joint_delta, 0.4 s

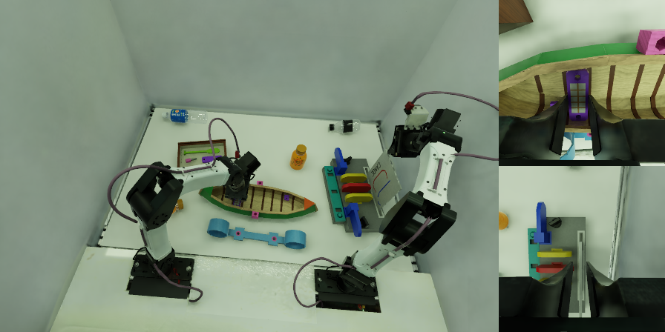R joints -27 95 95 -50 -22 -24, 395 -449 243, 69 7 -72, 9 -100 0, 18. L joints -43 100 66 -39 -11 -36, 264 80 50, 32 -5 -94, -9 -100 2, 27. Camera -195 21 944, 56 2 -83, 7 -100 2

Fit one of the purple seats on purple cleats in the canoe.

R500500500501500500501 L503487507492475497473
